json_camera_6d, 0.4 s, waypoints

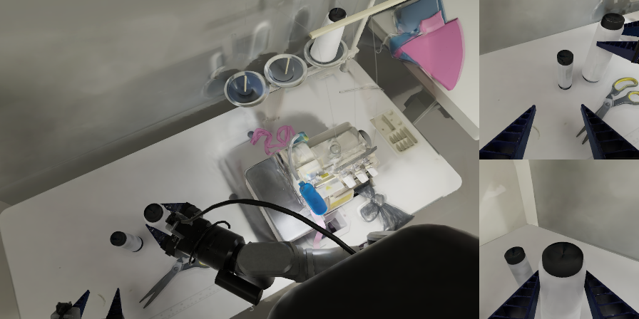R -206 138 790, -88 -32 36, 44 -82 35, 55. L -304 297 714, -5 -56 83, 100 -5 2, 65. Camera 924, 0 -39 -92
{"right": {"position": [-0.206, 0.138, 0.790], "rotation": [-0.184, -0.466, -0.865, 0.444, -0.825, 0.350], "gripper": 0.055}, "left": {"position": [-0.304, 0.297, 0.714], "rotation": [-0.031, -0.825, -0.564, 0.998, -0.052, 0.020], "gripper": 0.065}}

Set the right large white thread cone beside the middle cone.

{"right": {"position": [-0.206, 0.138, 0.791], "rotation": [-0.181, -0.460, -0.869, 0.436, -0.830, 0.348], "gripper": 0.082}, "left": {"position": [-0.304, 0.297, 0.714], "rotation": [-0.031, -0.825, -0.564, 0.998, -0.052, 0.021], "gripper": 0.066}}
